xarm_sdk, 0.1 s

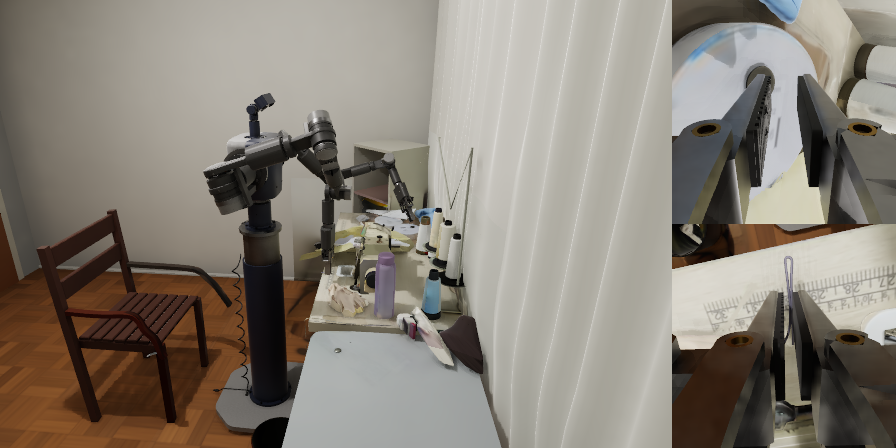R 321 -159 53, -1 0 -100, 17 99 0, 5. L 686 438 86, 36 -61 -71, 36 -61 71, 15. Camera 531 -1772 849, -10 93 -34, 99 11 0
right.set_servo_cartesian([320.8, -159.4, 52.7, 179.9, -0.4, 170.3])
right.set_gripper_position(54)
left.set_servo_cartesian([686.2, 437.8, 85.9, 135.1, -0.2, 30.4])
left.set_gripper_position(167)

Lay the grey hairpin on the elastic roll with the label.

right.set_servo_cartesian([321.5, -153.7, 64.5, 179.9, -0.3, 163.3])
right.set_gripper_position(21)
left.set_servo_cartesian([686.2, 437.8, 85.7, 135.1, -0.1, 30.4])
left.set_gripper_position(178)
